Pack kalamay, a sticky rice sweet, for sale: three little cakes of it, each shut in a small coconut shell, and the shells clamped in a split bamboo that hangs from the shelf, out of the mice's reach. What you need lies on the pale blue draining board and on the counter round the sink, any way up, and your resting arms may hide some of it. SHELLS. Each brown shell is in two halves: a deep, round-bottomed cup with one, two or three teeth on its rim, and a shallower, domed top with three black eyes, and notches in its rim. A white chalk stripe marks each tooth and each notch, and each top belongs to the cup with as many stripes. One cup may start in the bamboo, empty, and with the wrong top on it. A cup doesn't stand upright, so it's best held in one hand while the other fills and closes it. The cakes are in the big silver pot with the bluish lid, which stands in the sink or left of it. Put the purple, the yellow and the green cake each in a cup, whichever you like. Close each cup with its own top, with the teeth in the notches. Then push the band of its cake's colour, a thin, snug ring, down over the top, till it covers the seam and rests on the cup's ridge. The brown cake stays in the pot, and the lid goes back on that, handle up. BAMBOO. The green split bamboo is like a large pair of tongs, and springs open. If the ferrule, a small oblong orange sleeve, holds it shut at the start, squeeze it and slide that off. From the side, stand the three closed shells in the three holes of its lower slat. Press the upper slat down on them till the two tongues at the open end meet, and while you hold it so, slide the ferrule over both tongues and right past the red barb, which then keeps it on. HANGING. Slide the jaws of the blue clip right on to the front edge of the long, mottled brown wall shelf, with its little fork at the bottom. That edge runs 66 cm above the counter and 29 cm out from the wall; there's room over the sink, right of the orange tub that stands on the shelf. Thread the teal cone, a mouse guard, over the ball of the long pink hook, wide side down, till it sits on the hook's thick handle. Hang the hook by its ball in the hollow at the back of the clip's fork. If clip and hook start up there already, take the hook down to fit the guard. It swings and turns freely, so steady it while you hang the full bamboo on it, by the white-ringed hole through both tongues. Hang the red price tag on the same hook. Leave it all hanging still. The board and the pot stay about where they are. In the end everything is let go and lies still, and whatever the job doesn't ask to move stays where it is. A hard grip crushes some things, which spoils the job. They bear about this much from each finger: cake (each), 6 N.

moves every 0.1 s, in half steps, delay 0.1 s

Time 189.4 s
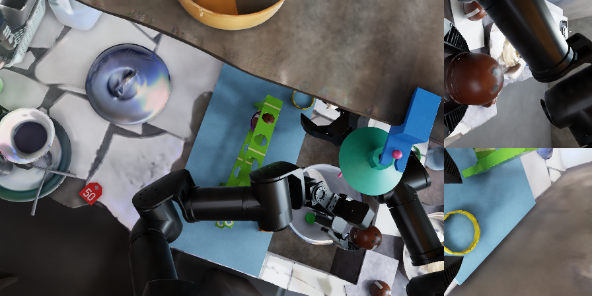C579 R598781324447554566580504560082e647720203 L619746230574549454448499415059e494735243

R509514523501508490500e486490521
R506508508500504494500e496496507
hold
hold
hold
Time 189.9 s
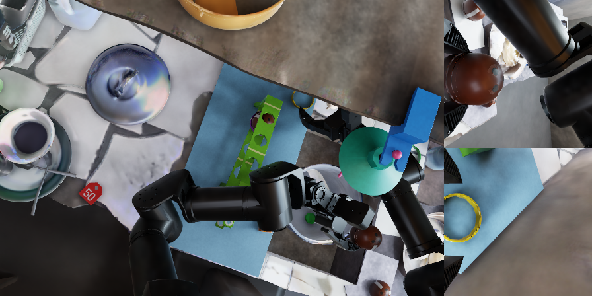C579 R599783327453556568582500558082e644718207 L619746230574549454448499415059e494735243

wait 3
R492506506
R484514512
R487510509
R492510508
R493512513
R487508511
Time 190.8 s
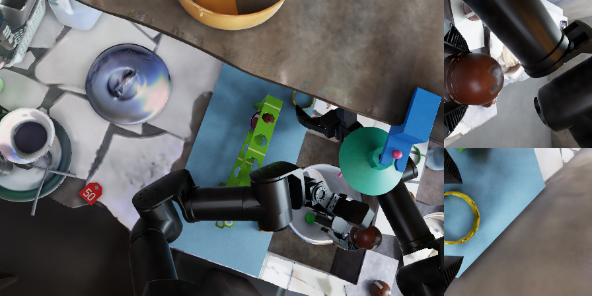C579 R596786330453556568582500557082e639718210 L619746230574549454448499415059e494735243

R491508510
R495510513
R491510512
R494506507500498500460
R499502502502498501460
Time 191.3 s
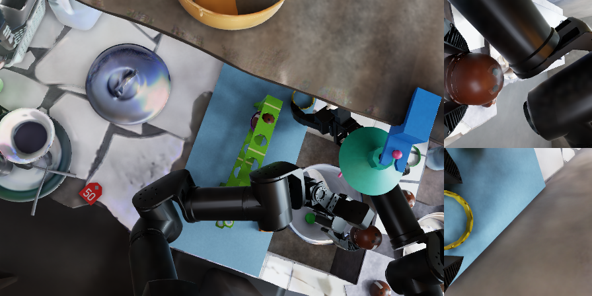C579 R594788332452556567582500558076e634719213 L619746230574549454448499415059e494735243

R502500501502500501460
R501500498500500500460
R501502498500500500460
R500500500500500500460
R501490496
